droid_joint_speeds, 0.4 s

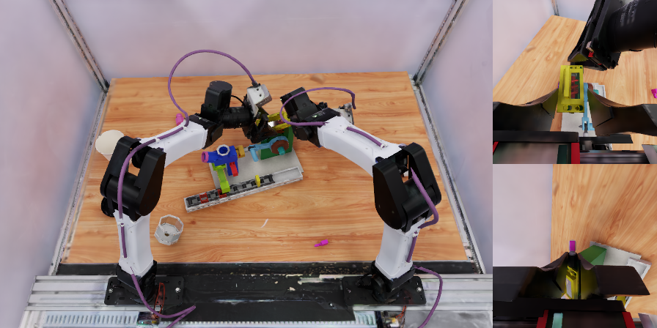R joints 30 106 80 -27 35 102, 456 -119 145, 72 -24 -65, -70 -21 -68, 18. L joints -27 114 79 9 41 18, 431 -29 157, 31 -89 -33, -95 -32 0, 61. Camera -179 3 955, 51 4 -86, 1 -100 -4

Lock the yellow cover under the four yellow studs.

[0.01, -0.03, -0.09, 0.14, 0.02, 0.00, 1.00, 0.00, 0.00, 0.00, 0.00, 0.00, 0.00, 0.30]
